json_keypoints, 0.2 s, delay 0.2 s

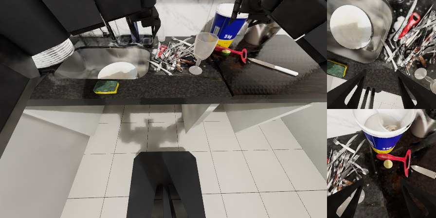R 753 -332 195, 58 -14 -80, -23 -97 0, 84. L 689 96 164, 26 6 -96, 37 -93 4, 70. Base. Camera 215 25 357, 50 -2 -87, -1 -100 1
{"right": {"points": [684.0, -314.8, 291.4, 765.4, -281.2, 194.8, 741.3, -382.0, 195.0]}, "left": {"points": [658.4, 89.0, 279.6, 705.8, 54.3, 165.6, 672.7, 138.1, 162.0]}, "base": [0.0, 0.0, 0.000]}

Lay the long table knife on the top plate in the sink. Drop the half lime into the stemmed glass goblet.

{"right": {"points": [693.0, -334.9, 250.8, 782.6, -317.2, 160.9, 754.8, -402.8, 161.3]}, "left": {"points": [670.0, 42.4, 255.3, 695.2, 20.2, 136.1, 662.4, 71.2, 135.1]}}
